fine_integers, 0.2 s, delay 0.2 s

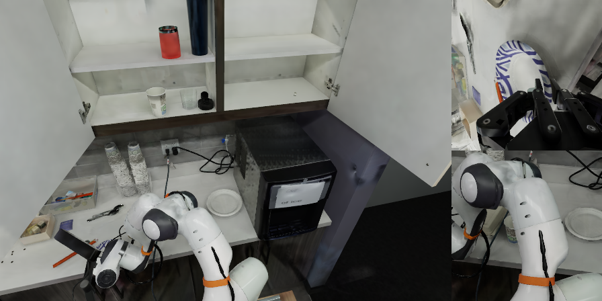R 421 540 26, 67 24 -70, -67 -22 -71, 18. Camera -355 110 1235, 78 -16 -60, -21 -98 0
42125,53962,2598,-19722,14147,-5779,1821

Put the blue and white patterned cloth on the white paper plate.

43313,55074,1443,-19911,14017,-5819,1888
